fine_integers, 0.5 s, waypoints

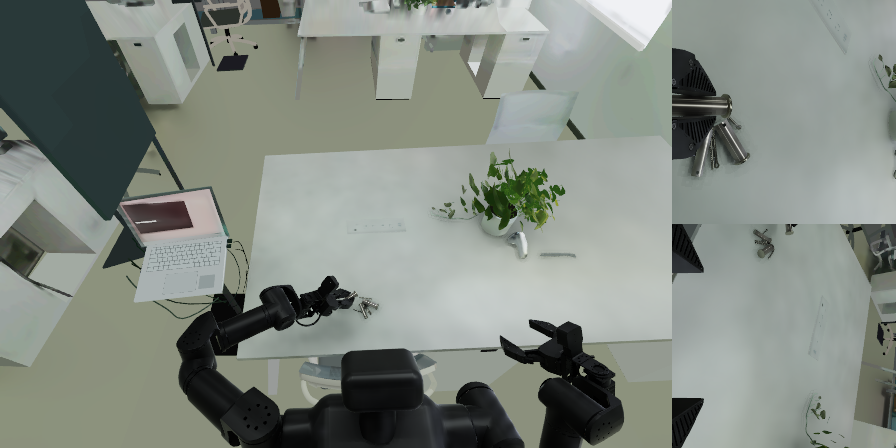R 272 -449 272, 75 31 -59, 39 -92 0, 108. L 494 24 83, 44 -60 -66, -84 -53 -9, 19. Camera -95 66 1234, 64 0 -77, -4 -100 -3
27172,-44854,27154,-25966,-5312,-13266,10780,49401,2449,8340,22501,-13049,10727,1946

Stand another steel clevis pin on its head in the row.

27172,-44853,27154,-25966,-5313,-13266,10780,50471,6287,13538,18653,-20751,12234,0
